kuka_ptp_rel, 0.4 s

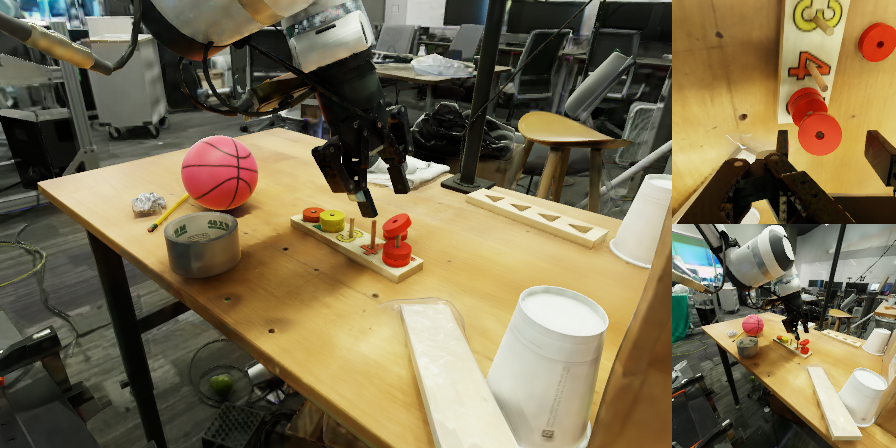R joints 4 7 -10 -135 -34 151 115, 552 -87 94, 19 -31 -93, 98 -1 20, 56. Camera 148 -384 305, 65 61 -44, 69 -72 2

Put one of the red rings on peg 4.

PTP_REL {A1 1.18, A2 1.35, A3 -1.27, A4 -0.20, A5 -10.08, A6 0.85, A7 9.71}
GRIP(62.1)
